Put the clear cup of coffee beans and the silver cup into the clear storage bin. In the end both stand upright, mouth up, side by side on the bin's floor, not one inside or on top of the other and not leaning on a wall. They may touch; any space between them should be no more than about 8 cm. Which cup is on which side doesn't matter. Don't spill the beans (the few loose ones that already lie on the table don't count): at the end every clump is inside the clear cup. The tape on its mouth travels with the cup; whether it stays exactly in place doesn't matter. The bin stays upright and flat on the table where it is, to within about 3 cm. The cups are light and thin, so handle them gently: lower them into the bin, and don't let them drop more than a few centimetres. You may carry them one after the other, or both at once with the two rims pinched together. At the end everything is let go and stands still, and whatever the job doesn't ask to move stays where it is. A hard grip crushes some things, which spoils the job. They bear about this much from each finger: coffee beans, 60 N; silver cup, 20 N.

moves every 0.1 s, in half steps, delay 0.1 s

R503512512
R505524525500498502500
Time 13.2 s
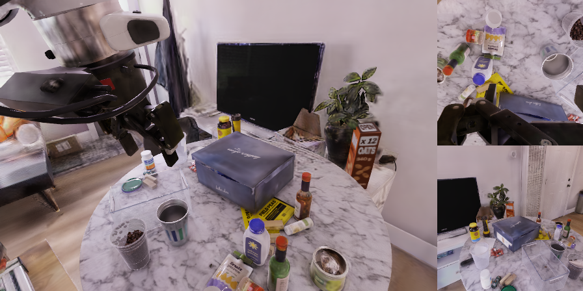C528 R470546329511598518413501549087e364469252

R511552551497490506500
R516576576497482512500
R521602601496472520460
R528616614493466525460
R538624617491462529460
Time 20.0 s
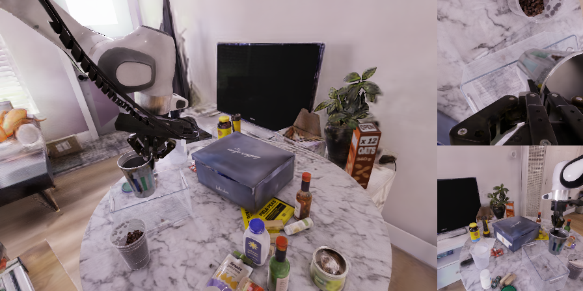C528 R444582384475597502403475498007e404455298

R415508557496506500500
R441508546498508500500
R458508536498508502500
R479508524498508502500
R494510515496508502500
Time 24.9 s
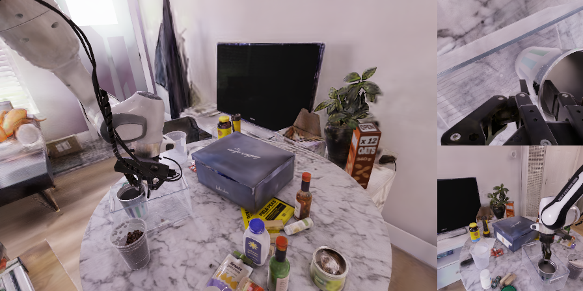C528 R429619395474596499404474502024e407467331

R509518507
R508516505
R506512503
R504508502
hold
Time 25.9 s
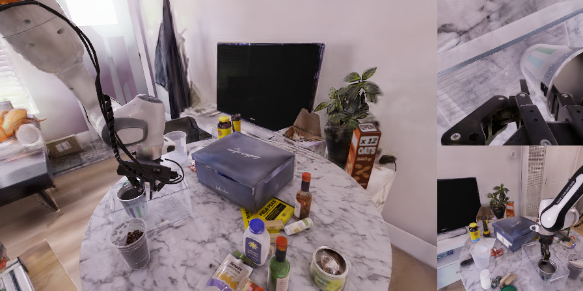C528 R430622396475597500403475500024e408468332

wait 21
R502482498
R504466498
R510430497
R517402492
R529382459488500497508
R534376427481498492508
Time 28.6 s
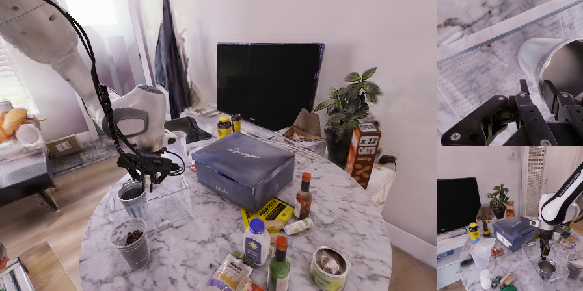C528 R432613398475597502403475499025e408465326

R537410383477498487506
R534448351475498485500
R530484336475500485500
R526504334475500487500
R524510354477500487500
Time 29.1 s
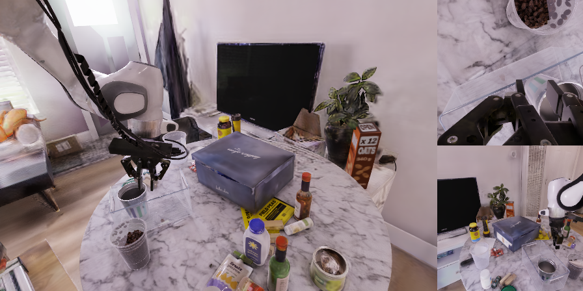C528 R439600377481598489402481500032e405457309

R524506376481500488500
R520502410487500491500
R517498433493500493500
R512494459495502493500
R513494477497502494500
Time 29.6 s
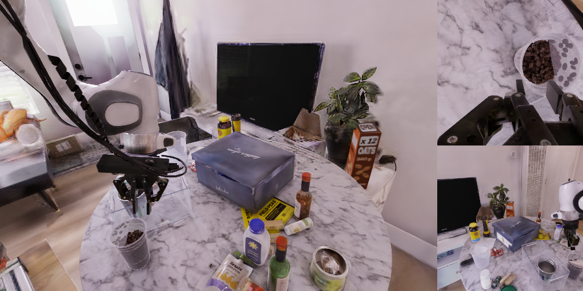C528 R442603358485597481401485500032e405456301

R511492487497502494500
R513494491499502494500
R513494493496502496500
R515494494496502496500
R513496493
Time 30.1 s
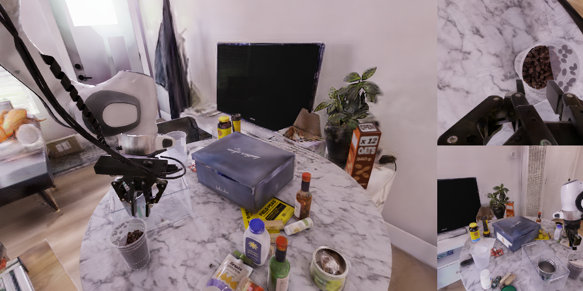C528 R442602357486597480401485500032e404455299

R509496495
R504496498
hold
hold
hold
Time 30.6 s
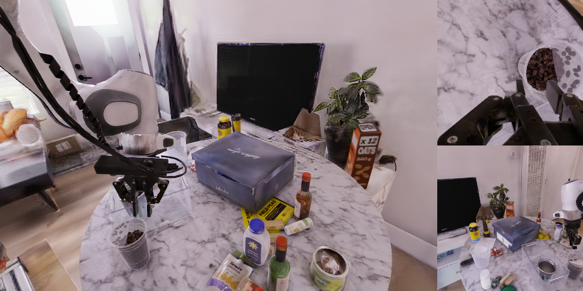C528 R443602356487597480401487501032e404455299

hold
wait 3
R498520500
R494538495
R491566489
R489590487
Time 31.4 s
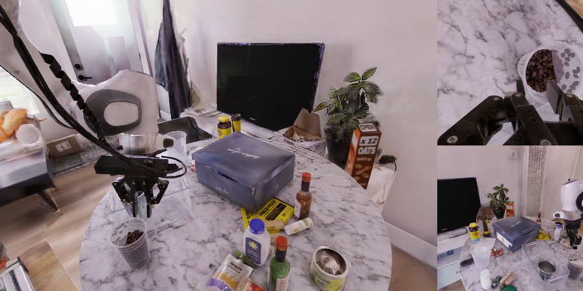C528 R443603355487597479401487501032e405455300

R487596487
R485594488
R487574493
R488558499
R492540503506498501468
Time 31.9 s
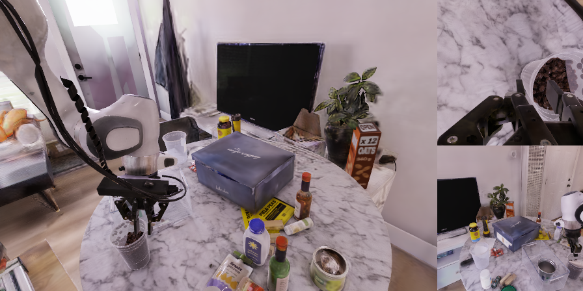C528 R442615352487596477401487502032e408458309

R491528505506498501468
R493520505506496501470
R493518507506496501481
R493516507506498501491
R493516507506498501500
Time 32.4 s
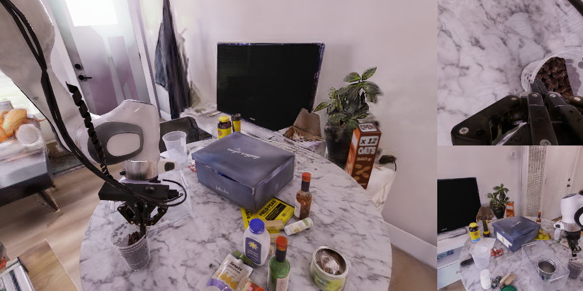C528 R442617352487596477401487502003e409459312

R493516505506498501500
R494516501
R494516501
R494516499
R494516499
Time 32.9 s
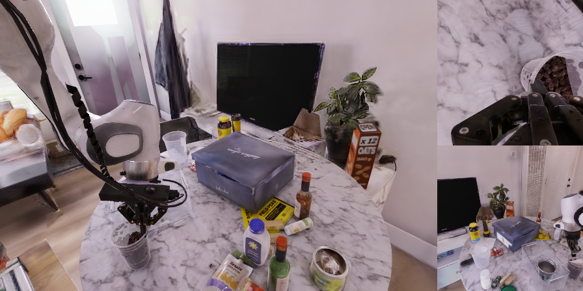C528 R442617352486597478401486501003e409459312

R494516499
R494500499
R494486499
R494448499
R494412497502502500497
R493368493502518500497
R497336490502532500497
R506322505502544498497
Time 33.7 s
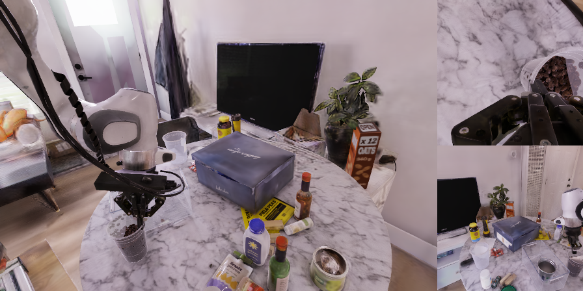C528 R441608354485597479401486504003e406456304

R514322518500552498497
R522356553498556496497
R527392583498556498497
R528440614496558500497
R528474628494558503497
